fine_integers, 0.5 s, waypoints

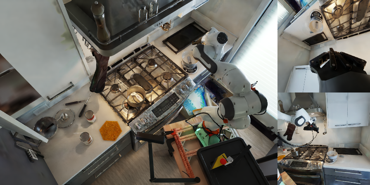R 556 -31 482, 66 -2 -75, 4 100 1, 0. Camera -319 645 1517, 48 -12 -87, -25 -97 0
55595,-3080,48245,551,24227,-25,39

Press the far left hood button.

49429,8877,60245,-1288,21011,1305,39
